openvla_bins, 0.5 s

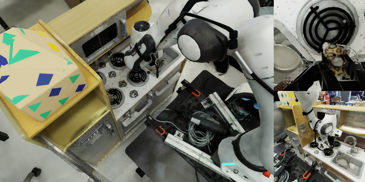R -4 -148 1091, -7 37 92, -98 13 -13, 29. Camera 976, 0 -45 -89

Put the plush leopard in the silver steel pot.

169 100 146 124 125 107 0
